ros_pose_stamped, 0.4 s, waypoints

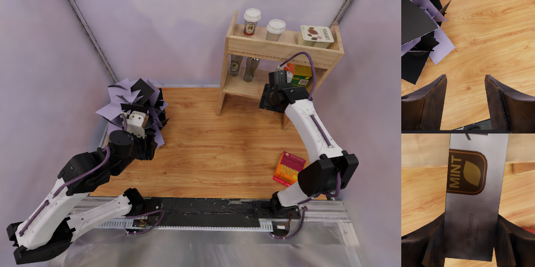R 397 -278 238, 65 -23 -72, -29 -95 3, 50. L 180 212 294, 83 -23 -52, -26 -97 1, 47. Camera -114 13 855, 51 2 -86, 2 -100 -1
right_pose: {position: {x: 0.3969, y: -0.2782, z: 0.2378}, orientation: {x: 0.919, y: -0.133, z: 0.365, w: 0.070}}
right_gripper: {position: 0.0497}
left_pose: {position: {x: 0.1797, y: 0.2124, z: 0.2940}, orientation: {x: 0.863, y: -0.111, z: 0.487, w: 0.071}}
left_gripper: {position: 0.0467}

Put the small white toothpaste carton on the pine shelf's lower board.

right_pose: {position: {x: 0.4257, y: -0.2766, z: 0.2354}, orientation: {x: 0.925, y: -0.115, z: 0.358, w: 0.051}}
right_gripper: {position: 0.0300}
left_pose: {position: {x: 0.1797, y: 0.2124, z: 0.2938}, orientation: {x: 0.864, y: -0.112, z: 0.486, w: 0.070}}
left_gripper: {position: 0.0469}
